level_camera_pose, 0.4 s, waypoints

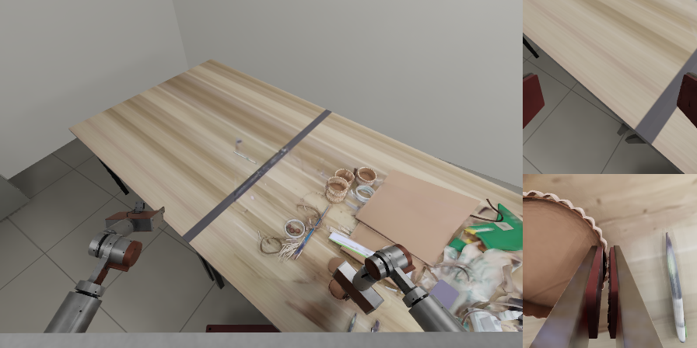R 304 976 236, 0 100 0, 59 0 -81, 3. L -421 801 492, -1 66 75, 100 -1 2, 84. Base. Camera 1042, 0 77 64, 100 1 0
R576744309500600500559500419003 L395700373499566575600499502084 B500500500

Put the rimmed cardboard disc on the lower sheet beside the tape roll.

R578739311501600500553500415000
